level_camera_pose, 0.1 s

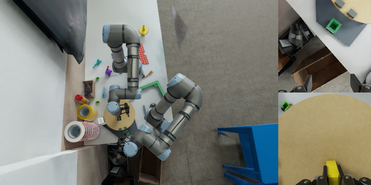R -166 1239 156, 0 100 0, 25 0 -97, 19. L -48 1158 -83, 0 100 1, 58 -1 82, 66. Camera 1429, 0 96 26, 100 0 0
R458810289500600500525500403019 L488789229500600501558499582066

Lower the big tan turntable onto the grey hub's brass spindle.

R459811288501600499526499403000
